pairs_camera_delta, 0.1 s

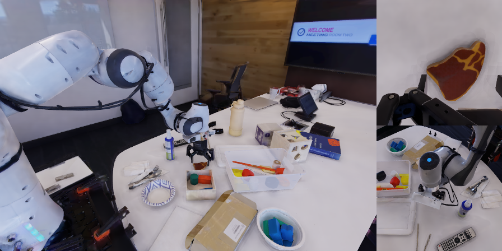R 66 210 1000, 3 90 43, 94 12 -31, 87. Camera 670, -1 -89 -46

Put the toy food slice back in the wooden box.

position x=+1 y=-2 z=+11 rotation rx=+1.4 ry=-0.9 rz=+0.6 grip=+1
